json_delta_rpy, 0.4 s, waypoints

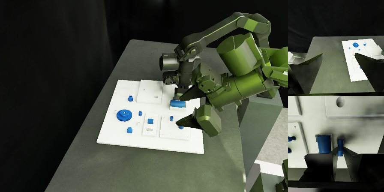R 369 -100 31, 6 1 -100, 10 -99 0, 11. L 348 254 287, 78 1 -63, 2 -100 1, 86. Camera 346 694 693, 17 -74 -65, -97 -23 0

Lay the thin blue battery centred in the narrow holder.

{"right": {"position": {"x": -0.3, "y": -0.2, "z": -6.2}, "rotation": {"roll": 0.3, "pitch": -0.1, "yaw": 0.5}, "grip": 0.05}, "left": {"position": {"x": 0.0, "y": -0.2, "z": 0.1}, "rotation": {"roll": 0.0, "pitch": -0.1, "yaw": -0.1}}}
